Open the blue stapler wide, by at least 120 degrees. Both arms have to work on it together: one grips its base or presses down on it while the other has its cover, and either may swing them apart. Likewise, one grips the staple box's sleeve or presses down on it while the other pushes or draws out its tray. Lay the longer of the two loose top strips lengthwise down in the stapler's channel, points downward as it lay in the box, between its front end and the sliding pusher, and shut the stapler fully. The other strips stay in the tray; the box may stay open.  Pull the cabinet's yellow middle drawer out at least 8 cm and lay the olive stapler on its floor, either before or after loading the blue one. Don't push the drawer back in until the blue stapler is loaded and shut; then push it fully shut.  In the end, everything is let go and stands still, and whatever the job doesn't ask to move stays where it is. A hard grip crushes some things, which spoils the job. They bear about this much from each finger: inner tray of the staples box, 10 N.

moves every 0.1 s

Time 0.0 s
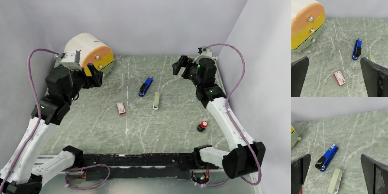C558 R551661397479525595594531513086 L450647373519522596597479486086

R490507495503495495460 L504513502492499501474
R480515490505490489460 L509526503485497501474
R471520485508485484460 L511537505478495501482
R466513483513482482478 L513538505476494501500
R466504485517482482483 L510533504476493501500
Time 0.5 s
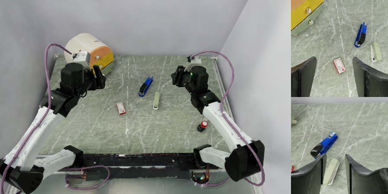C558 R544673392471529591595518525030 L455662375516545588597479493060

R467500486518482482494 L509529502477492501500
R466499487519482482500 L509525501479492500500
R467501488518481482500 L510527501478492501500
R467503487518481482500 L510531501477492501500
R467503487518481482500 L510531501477492501500
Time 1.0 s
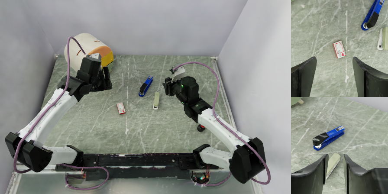C558 R532681385456527586588493547026 L459678377509571570598481507060

R465504486518481482500 L511530501477492501500
R464506486518480482500 L512530500477493501500
R464508486517480482500 L515529500476494501500
R464510487516481482500 L516530499476494500500
R464511486516480482500 L517531498475494500500
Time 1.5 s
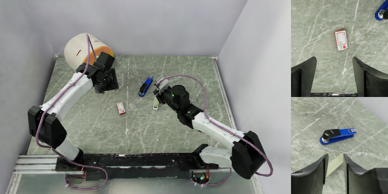C558 R520689378443528577570468563026 L463693379502589545597488520060

R463511485516480483500 L517531496475495500500
R464512485516480483500 L516531496475495500500
R463511485515480483500 L516531496475495500500
R464510485515481484500 L515533495475494500500
R465510485515481485500 L514534496475494500500
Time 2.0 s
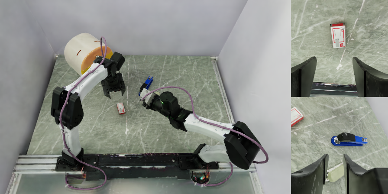C558 R508698372434534567544446572026 L469710381499599515596497528060

R473504489513485489500 L509525494480495500500
R476503491512487491500 L506525494486496500500
R477502491511487492500 L503526493491497500500
R474505489511486491500 L502532496493498500500
R479501492509489494500 L501528495494498500500
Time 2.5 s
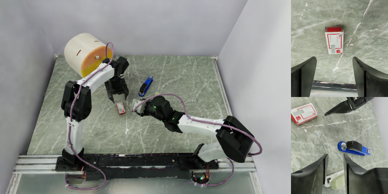C558 R501705367430540559524435572026 L472722380498600501595501531060

R475503490510487492500 L500521496495499501500
R470503488511485490500 L499508497497499500500
R462508485512482487500 L499500498
R459508484513480486500 L498500497
R457507488514481487500 L498500496
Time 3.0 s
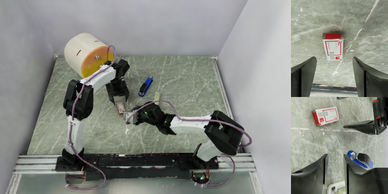C558 R492714361428549549498428569026 L472726380499600500595501531060

R459507491513482488500 L497500496
R465504494511486491500 L498500496
R472504499509490495500 L498500497
R476502503508493499500 L498500497
R477502505506495501500 L499500497
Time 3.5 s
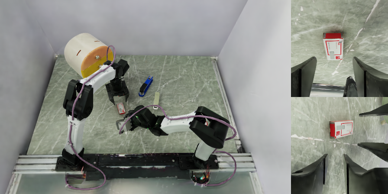C558 R485724358429557542478426563026 L472726380499600499595501532060

R477498505506496503500 L499500498
R476491505506496505500
R475486505506497507500
R476486505506497507500
R477488505506497506500
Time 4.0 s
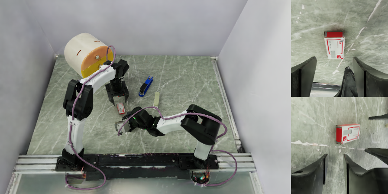C558 R483728359430557542476425562026 L472725380499600498595502532060

R478489504505497505500
R478489504505497505500
R479486504505497506500
R481484503505497506500
R482482503505498506500
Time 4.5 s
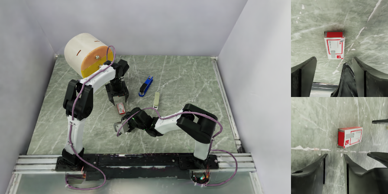C558 R482730359429557542475425561026 L472726380499600498595502532060

R483482503505498506500
R484483502504498505500
R484483502504498505500
R486485502503498505500
R491490502503499503500
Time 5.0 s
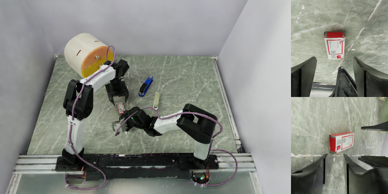C558 R478726360426553543478422558026 L472726380498600498595502532060

R496497501
hold
hold
hold
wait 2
R498502505 L500507500500500500495
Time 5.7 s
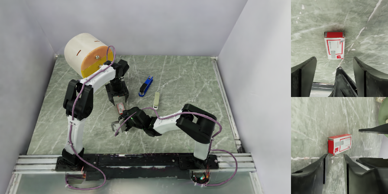C558 R477726360426552542478421558026 L472726380498600498595502532060

R495504508 L500513500500500500495
R494505510 L500517500500500500495
R496507511 L500519499
R498507511 L500518499
R498506509 L500514500
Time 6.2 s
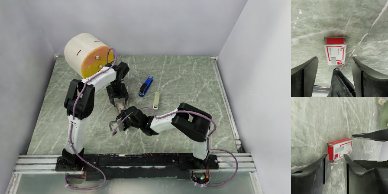C558 R474728361426552542477421557026 L472730379498600497595503532055

R500505508 L500513500
R501505507 L500513501
R502505507 L500513500
R502504506 L500511499
R503502506 L500508499
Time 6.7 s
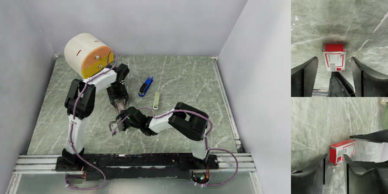C558 R474731362426553542477421557026 L472733379498600497595503532055

R503500506 L500505499
R503500505 L500504499
R503500505 L499504499500500500495
R503500505 L499504498500500500495
R503501504 L499504498500500500495
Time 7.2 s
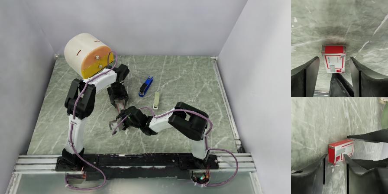C558 R474730363426552543477421557026 L472734379498600497595502532050

R502501502 L500502499500500500495
L500500501501500500495
L501499501501500500495
hold
hold
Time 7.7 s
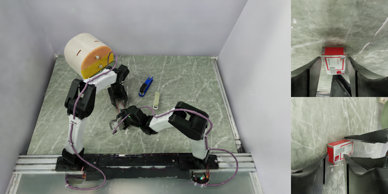C558 R474730363426552542478421557026 L472735379498600497595502532043

hold
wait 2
L500498500500500500495
L500499500500500500495
L499499500500500500495
hold
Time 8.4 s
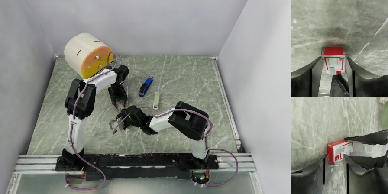C558 R474730363426552542478421557026 L472735379498600497595502532038

hold
hold
L500499500500500500495
L500499500500500500495
hold
L501499501500500500508
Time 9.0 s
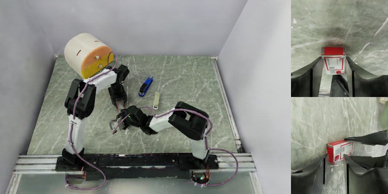C558 R474730363426552542478421557026 L472735379498600497595502532037

hold
L501500501
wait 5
R501501501 L500502501
R501502501500501500500 L500504501
R500502503 L500504501
R500502505 L501503501
R500501506 L500503500
R499499508 L500503500
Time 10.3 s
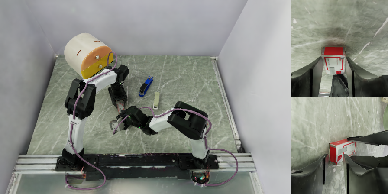C558 R474732363426553542477422558026 L472735379498600497595502532037

R498497508 L500503501
R496497508 L500503500
R495497508 L500503499
R495498508 L500503499
R495498509 L500503499
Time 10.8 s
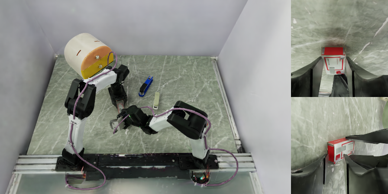C558 R475732365426552543478421557026 L472735379498600497595502532037

R494498509 L500503500
R494499508 L500503500
R494499508 L500503500
R494500509 L500502500
R494500510 L500502499
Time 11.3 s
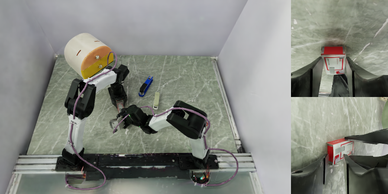C558 R474732365426552543478421557026 L472735379498600498594502533037

R495500509 L499502499
R495501509 L499502499
R496501508 L500502499
R496503507 L500502499
R496503507 L500502498
R497504506 L500502498
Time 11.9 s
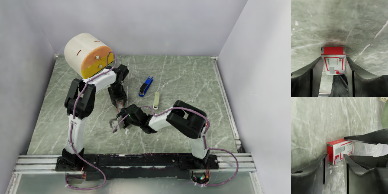C558 R474732366426551543478421557026 L471735380498600498594502533037

R497505506 L500502498
R498505505 L500502498
R498505505 L500501498
R498505505 L500501498
R498505505 L500501498
R498505505 L500501498
R498505505
R498505505
R498505505
R498505505
R498505505
R498505505
R499506504
R499505504
R499505504
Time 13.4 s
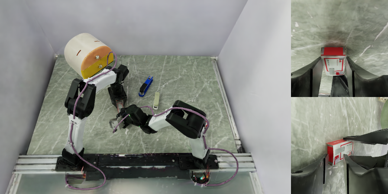C558 R473732366425551543479420557026 L471736380498600498594503533037

R499503504
R499501503
R499500503
R499498504
R499498504
R498498505
R498498507
R498498508
R497499509
R497499510
R497499510
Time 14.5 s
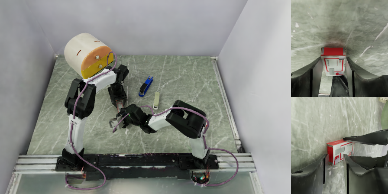C558 R473732366425551543478421557026 L471736380498600498594503533037

R497499511
R497500512
R497500513
R497500513
R498500512 L502499498
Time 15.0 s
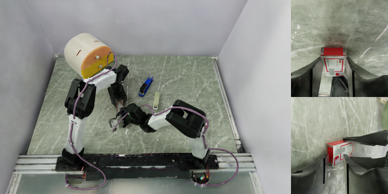C558 R473732367425551542478421557026 L471736380497600499594503533037

R498500512 L502499498
R499501511 L503499497
R499501511 L503499497
R499502511 L503499497
R499503511 L503499497
R500504510 L503499497
R500505510 L503499497
R500505509 L503499496
R500505509 L503499496
R501505509 L504499496
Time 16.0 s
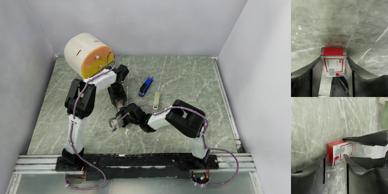C558 R472732367425551542478421557026 L470736381496600500594504533037

R501505509 L504499496
R501505509 L504499496
R501505509 L504499496498500497500
R501505509 L504499496498500497500
R501505509 L504499496498500497500
R501505509 L504499496498500497500
R501505509 L504499496498500497500
R501505509 L504499496498500497500
R501505509 L504499496498500497500
R501505509 L504499496498500497500
R501505509 L504499496498500497500
R501505505 L504499496498500497500
R501504502 L504499496498500497500
R502503499 L504499496498500497500
R503501497 L504499496498500497500
R504500494 L504499496498500497500
R505498493 L504499496498499497500
R506496493 L504499496498499497500
R506494492 L504499496498500497500
R506494493 L504499496498500497500
R505494493 L504499496498499497500
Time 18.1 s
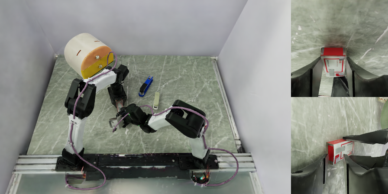C558 R473732367425551543478421557026 L470736381496600500594504533037

R503494494 L504499496
R503494495 L504499496
R502493496 L503498496
R501494498 L503498497
R499494499 L503498497
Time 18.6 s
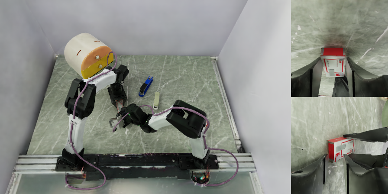C558 R474732367427552544478421557026 L471736381497600499594503533037

R498494501 L503498497
R498494502 L503498497
R497494503 L503498497
R497494505 L503498497
R496494506 L503498497
R495495505 L503498497
R494495505 L503498497
R494495506 L503498497
R494495506 L503498497
R494495506 L503498497
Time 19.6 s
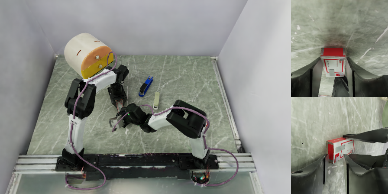C558 R474732367427553543477421557026 L471736380497600499594503533037

R494495505 L503498497
R495495506 L503498497
R495496505 L503498497
R497498504 L503498497
L503498497
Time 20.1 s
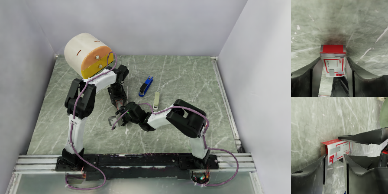C558 R473730369426552543478421557026 L471736380497600499594503533037

L503498497
L503498498
L503498498
L503498498
L502498498
L502498498
L502498498
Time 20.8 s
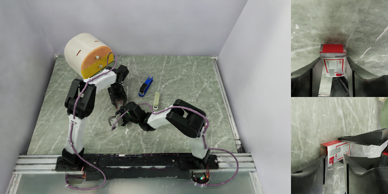C558 R472731368426552543478421558026 L471736380498600498594503533037

L501498499
L501498499
L501498499
L501498500
L500498500
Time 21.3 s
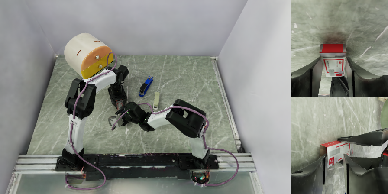C558 R472731368426552543478421558026 L471736380498600498594502533037

L500498500
L500498501
L500498501
R500500500 L500499500
R500501499 L500501500
R500502499
R500504498
R501504498
R501505498
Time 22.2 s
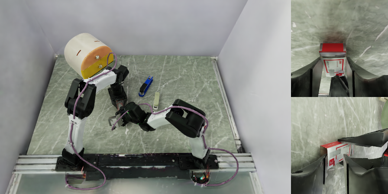C558 R472731368426552543478421558026 L472736379499600497594502533037

R502505498 L499500501
R503506498
R504507498
R504507497
R504507497 L499499501501501501514
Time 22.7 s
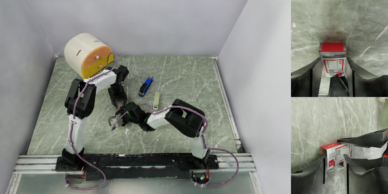C558 R472731369426551543479421557026 L472737379499600497594502533039

R504507497 L499499501501501501510
R504507497 L499498502501501501507
R505507497 L500498503
R505507497 L500498504
R505507497 L500498504
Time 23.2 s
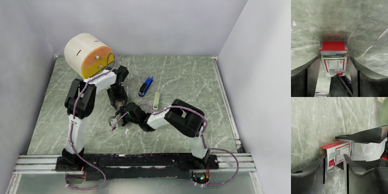C558 R472731369425550543479420557026 L471737379499600496594502533048

R505507497 L500498504
R504507497 L501493505503500500500
R504507497498500498500 L502488506505500499500
R503507497498500498500 L502484507506500498500
R503507497498500498500 L503480508507500498500
R503506497498500498500 L502480508507500498500
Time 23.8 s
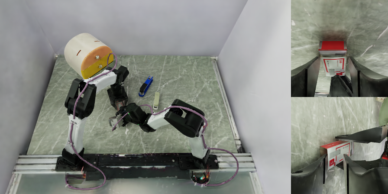C558 R472731369425550544480420556026 L472737378499600496594502533048

R503506497498500498500 L501480508507500498500
R503506497498500498500 L499481513507500498500
R503506497498500498500 L497483518506500498500
R503506498498500498500 L495485522506500498500
R503506498 L494485527506500498500
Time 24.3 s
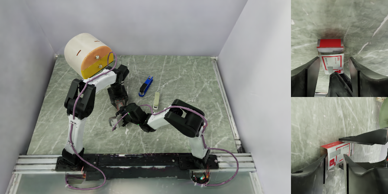C558 R472731369425550544480420556026 L472735380500600499595500532048

R503506498 L493487529506500499500
R503506498 L491492529504499499500
R503506498 L492494522503499500500
R503506498 L493494517503499500500
R503505498 L495495511
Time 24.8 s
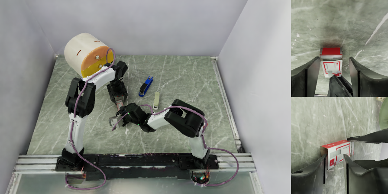C558 R472731369425550544480420557026 L471734385501600501595499532048

R503505498 L495496510502500500500
R502505498 L495499509
R502504498 L495501509501499501500
R502504498 L495503508500499501500
R502504498 L495504508
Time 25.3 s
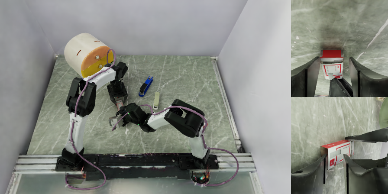C558 R472731369425550544480420557026 L471736385500600499595500532048

R502504498 L495502509
R502504498 L495500509501499501500
R502504498 L495500509
R502503498 L495502509
R502504498 L495503508500499501500
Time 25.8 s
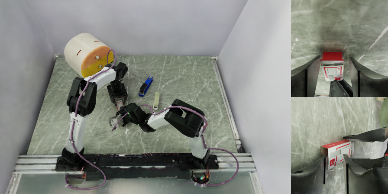C558 R472732369425550544480420557026 L471737385500600498595501532048

R502503499 L495504508
R501503499 L494504508
R501503498 L494504507
R502503499 L494504507
R502503499 L494504507
R501503499 L494504507
R501503499 L494504507
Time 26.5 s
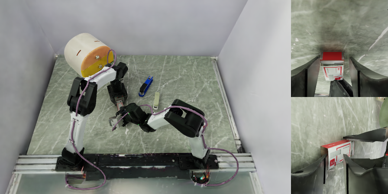C558 R472732369425550544480420557025 L471737385500600496595501532048

R502503499 L494504506
R501503499 L495504506
R502503499 L495504506502499502500
R501503499 L495504506502499502500
R501503499 L495504506502499502500
R501503498 L495504506502499502500
R501503499 L495504506502499502500
R501503499 L495504506502499502500
R501503499 L495504506502499502500
R501503499 L495504506502499502500
R501503499 L494498509502499502500
R501503499 L492492511502499502500
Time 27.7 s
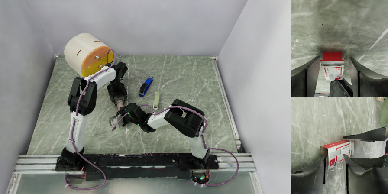C558 R472732369425550544480420557025 L470737385501600495595501532048

R501503499 L492492511503499502500
R501503499 L494493508503500502500
R501503499 L497494504502500502500
R501503499 L499493503
R501503499 L499494503
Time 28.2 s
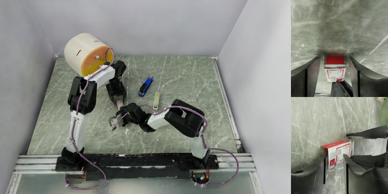C558 R472732369425550544480420557025 L469737387500600495594502533048

R501503499 L499494503
R501503499 L500494503
R501503499 L500494502
R502503499 L502494502
R501503499 L503495500
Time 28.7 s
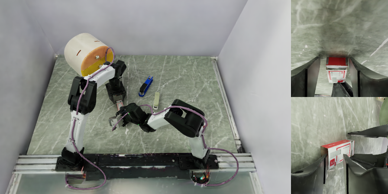C558 R472732369425550544480420557025 L468737388497600497594504533048

R501503499 L503495500
R501503499 L503495500
R501503499 L503495500
R501503499 L503495500
R502503499 L503496500
R501503499 L502496499
R501503499 L502496499
R501503499 L502496499
R501503499 L501496500
R501503499 L501497500
R501503499 L501497500
R501503499 L501497500
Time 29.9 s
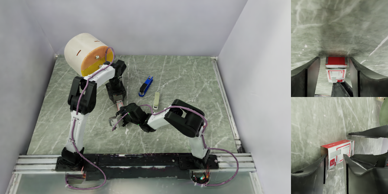C558 R472732369425550544480420557025 L468736388498600497594503533048

R501503499 L501497500
R501503499
R501503499
R501503499
R501503499
R501503499 L501501497
R501503499 L503502495
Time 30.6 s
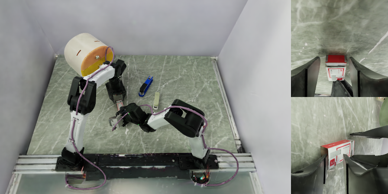C558 R472732369425550544480420557025 L468735388498600497594503533048

R501503499 L504502492
R501503499 L504503492
R501503499 L503506491
R501503499 L502509491
R501503499 L501511490
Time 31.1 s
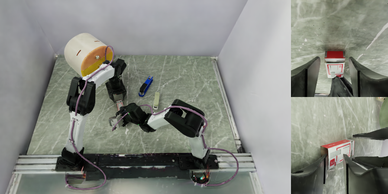C558 R472732369425550544480420557025 L469733388499600499594501533048

R501503499 L501511491
R501503499 L501511491498500501495
R501503499 L501509493498501501495
R501503499 L501505497500500500495
R501503499 L501502500501500500495
